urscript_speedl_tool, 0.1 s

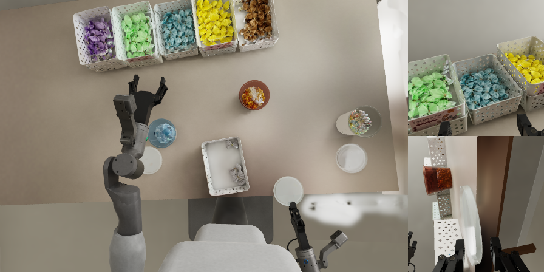R 211 855 -224, -24 19 95, 6 98 -18, 28. L -231 669 172, 12 27 96, 99 -2 -12, 72. Camera 860, -11 99 2, 99 11 0

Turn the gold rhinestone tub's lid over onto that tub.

speedl(in_tool([0.003, -0.002, 0.007, 0.00, 0.00, 0.00]), a=5) # right
rq_move(255) # right
speedl(in_tool([0.000, 0.000, 0.000, 0.00, 0.00, 0.00]), a=5) # left
rq_move(0) # left
